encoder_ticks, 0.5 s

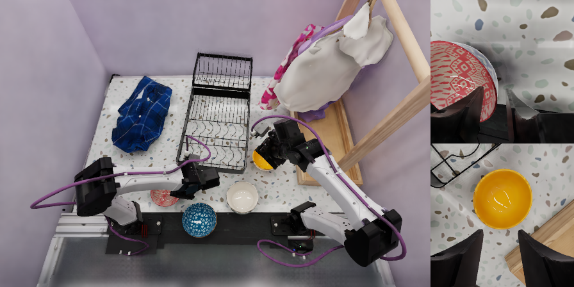R joints 26 59 50 -47 -2 -25, 227 -202 145, 49 28 -82, 73 -65 21, 47. L joints -70 85 51 -62 -27 -64, 112 139 54, 39 24 -89, -7 -95 -29, 29. Camera -178 4 944, 49 0 -87, 0 -100 0
2339,2714,2619,1517,2024,1760,47,1253,3019,2630,1346,1743,1324,29

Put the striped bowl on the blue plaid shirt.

2447,2853,2617,1528,2039,1736,35,1414,2772,2587,1230,1759,1439,30
